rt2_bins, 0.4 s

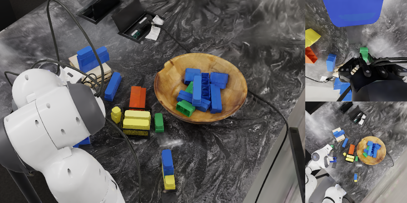R 369 397 37, 33 21 -92, -54 84 0, 26. Camera -258 -250 1070, 58 27 -77, 43 -90 0

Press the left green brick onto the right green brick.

0 128 124 147 127 129 128 254
